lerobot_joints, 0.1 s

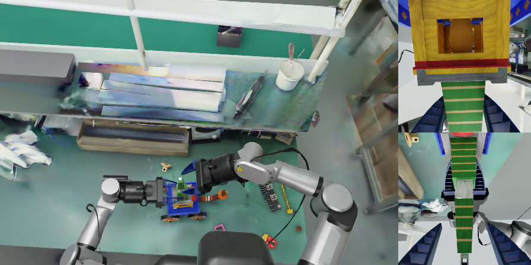R joints -90 -51 73 -98 60 -45 -132, 352 108 353, -9 71 -70, -99 -12 0, 64. L joints -13 47 -13 -83 125 72 7, 348 125 224, 13 -96 -26, 99 14 0, 45. Camera 57 56 1356, 45 1 -89, 6 -100 2
{"right_j1.pos": -90.0, "right_j2.pos": -50.9, "right_j3.pos": 72.6, "right_j4.pos": -98.1, "right_j5.pos": 60.0, "right_j6.pos": -45.5, "right_j7.pos": -132.0, "right_grip.pos": 63, "left_j1.pos": -13.5, "left_j2.pos": 46.9, "left_j3.pos": -13.4, "left_j4.pos": -83.4, "left_j5.pos": 125.2, "left_j6.pos": 71.5, "left_j7.pos": 7.3, "left_grip.pos": 44}

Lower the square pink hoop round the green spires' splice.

{"right_j1.pos": -90.1, "right_j2.pos": -55.2, "right_j3.pos": 70.4, "right_j4.pos": -99.7, "right_j5.pos": 57.1, "right_j6.pos": -48.6, "right_j7.pos": -133.3, "right_grip.pos": 67, "left_j1.pos": -13.5, "left_j2.pos": 46.9, "left_j3.pos": -13.4, "left_j4.pos": -83.4, "left_j5.pos": 125.2, "left_j6.pos": 71.5, "left_j7.pos": 7.3, "left_grip.pos": 36}
